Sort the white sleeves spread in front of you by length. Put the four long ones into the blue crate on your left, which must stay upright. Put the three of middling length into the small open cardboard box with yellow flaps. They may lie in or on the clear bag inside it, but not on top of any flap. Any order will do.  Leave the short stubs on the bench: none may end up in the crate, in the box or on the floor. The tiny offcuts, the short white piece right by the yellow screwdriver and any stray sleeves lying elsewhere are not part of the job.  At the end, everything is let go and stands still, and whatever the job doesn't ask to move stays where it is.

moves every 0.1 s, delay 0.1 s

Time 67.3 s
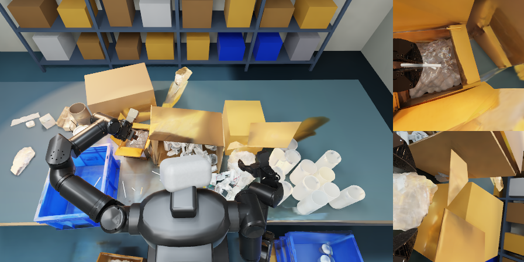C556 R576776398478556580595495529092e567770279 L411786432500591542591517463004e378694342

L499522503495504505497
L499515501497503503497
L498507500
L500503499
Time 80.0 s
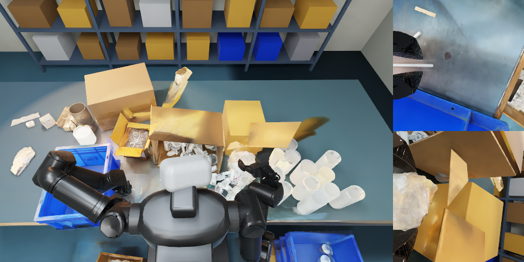C556 R576776398478556580595495529092e567770279 L400826359482598511407487465019e372688331

L500503501
hold
hold
hold
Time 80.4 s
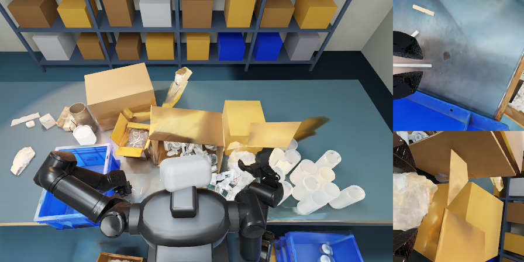C556 R576776398478556580595495529092e567770279 L400827359482598511407487465019e372689332

L499499501500500500480
L499499501500500500480
L500500500500500500487
hold
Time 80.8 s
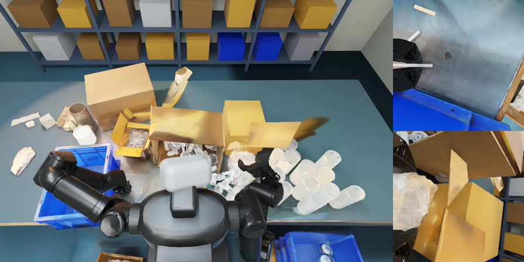C556 R576776398478556580595495529092e567770279 L400827360482598512407488465004e372689332

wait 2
L502495499
L504490499
L509483498
L512478497
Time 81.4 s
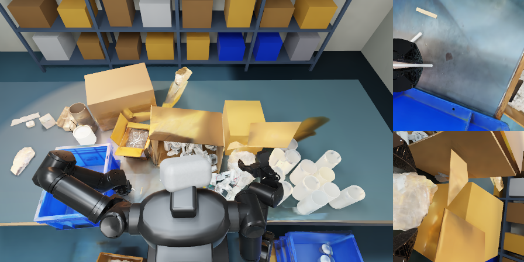C556 R576776398478556580595495529092e567770279 L401824359482598512407487465004e371687331

L516467507503495498497
L518459518505489496497
L520451527508485495497
L520446530510484495497
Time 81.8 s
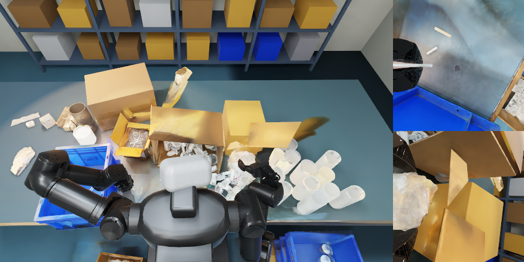C556 R576776398478556580595495529092e567770279 L406811363483598513412491454004e370680325

L519444529511484494497
L516443529511485494497
L509444527511485495497
L503444527511484495497e492499473
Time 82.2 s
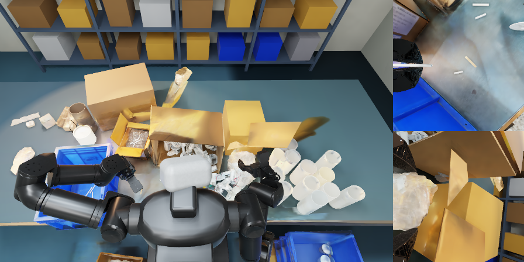C556 R576776398478556580595495529092e567770279 L411788374485596523425504434004e368676314

L488450522509481496497e493500472
L476456520509478497497
L463465514506475497497
L456473509504474496497
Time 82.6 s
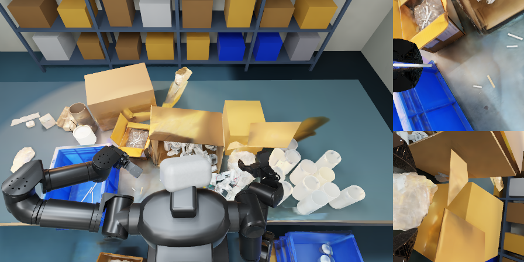C556 R576776398478556580595495529092e567770279 L404770382482594529448516416004e366674303

L448478506504473496497
L447482503504474495497
L445486499504474494497
L444488496504473494497
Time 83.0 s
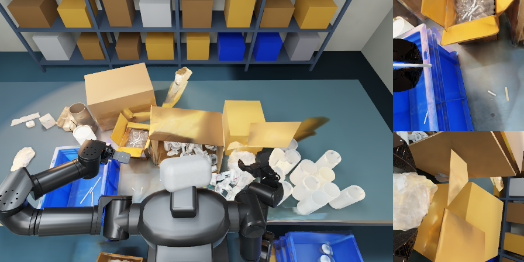C556 R576776398478556580595495529092e567770279 L385762382479594526484523404004e367671294

L444494492504473494497
L446498491504474493497
L451512487502474491497
L455523486502474490497
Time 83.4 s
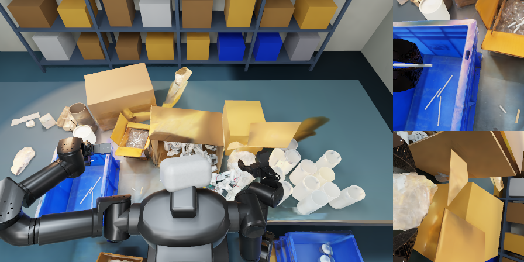C556 R576776398478556580595495529092e567770279 L363761378479595523523527407004e367671286

L473543484499477488497
L487555484497479487497
L499563484495480486497
L503563485494481487497
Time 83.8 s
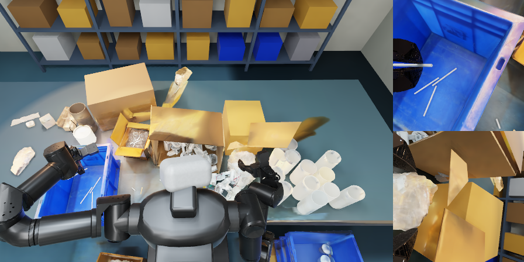C556 R576776398478556580595495529092e567770279 L354779372490598516556519420004e364679287

L508563485493482488497
L509562484491482489497
L510556484491484491497
L510550486492486492497
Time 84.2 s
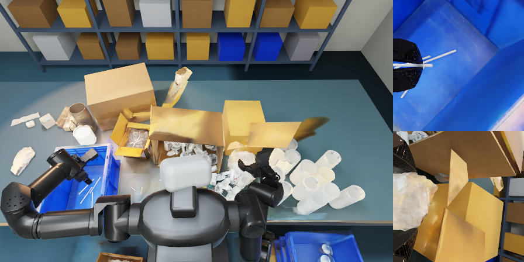C556 R576776398478556580595495529092e567770279 L357803366504600506577501436004e361693295

L509539489493489494497
L506531490494491496497
L505520494497494497497
L503514494498496499497
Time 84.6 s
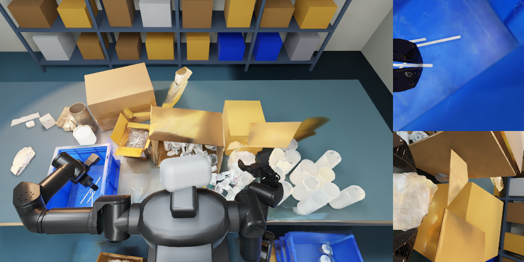C556 R576776398478556580595495529092e567770279 L361818362512599498585489449004e361703301

L502507497
L502503498
hold
hold
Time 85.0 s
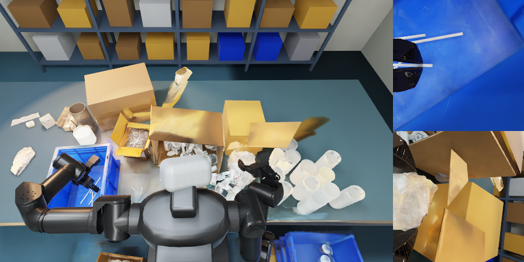C556 R576776398478556580595495529092e567770279 L361820361512599498587488451004e361704301

L500500500499500499540
L500499500499500499540
L500492502501499500539
L500485504501499500521
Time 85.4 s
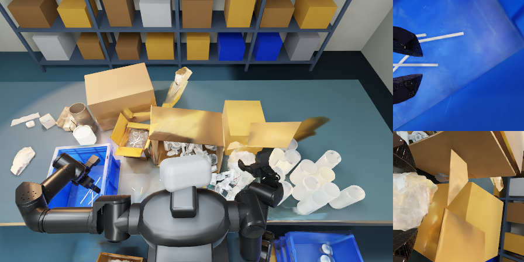C556 R576776398478556580595495529092e567770279 L361820360513599497587487452034e361704301

L497472507501499500510
L498464509502498500500
L496453511504498501500
L497446511504498500500
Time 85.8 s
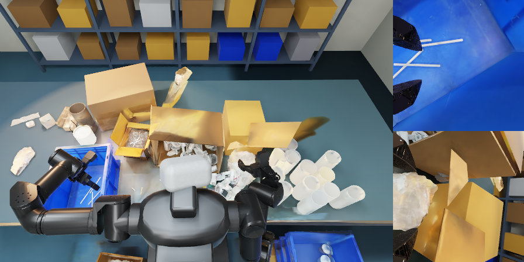C556 R576776398478556580595495529092e567770279 L360809362512599499588488454049e361699299

L496443512505498501500
L496444513506498502500
L497444512506499502500
L497443512507499502500
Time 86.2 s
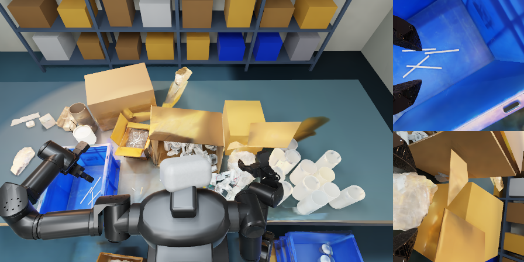C556 R576776398478556580595495529092e567770279 L359787366511599506590493457049e362690294

L497448510507499502500
L497454508506500502500e505477488
L499464507505500502500e505480491
L498471505504500502500
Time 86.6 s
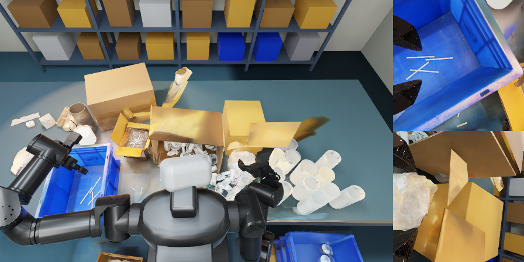C556 R576776398478556580595495529092e567770279 L357767370508599514591499457049e363682289

L499481503
L500487502502500500500
L500494501
L500497500
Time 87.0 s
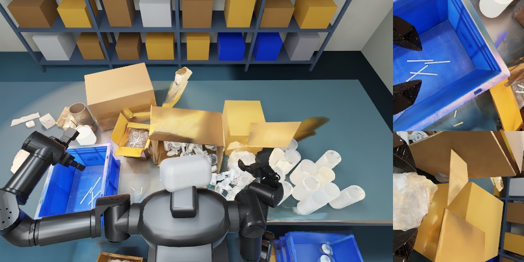C556 R576776398478556580595495529092e567770279 L357761371506598518591502458049e364678287

hold
hold
hold
hold
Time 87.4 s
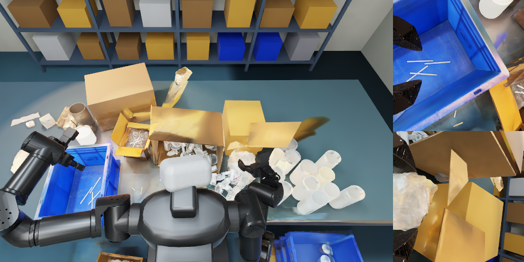C556 R576776398478556580595495529092e567770279 L357760371506598518591502458049e365678286

hold
hold
hold
hold
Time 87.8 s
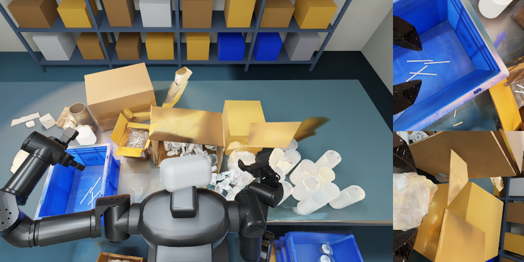C556 R576776398478556580595495529092e567770279 L357760371506598518591502458049e365678286

hold
hold
hold
hold
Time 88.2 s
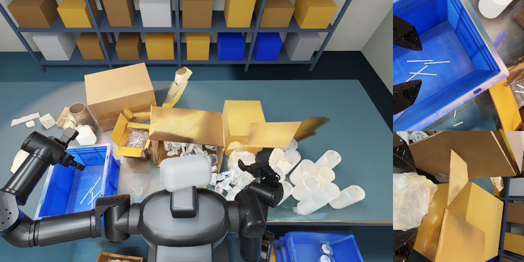C556 R576776398478556580595495529092e567770279 L357760371506598518591502458049e365678286

done
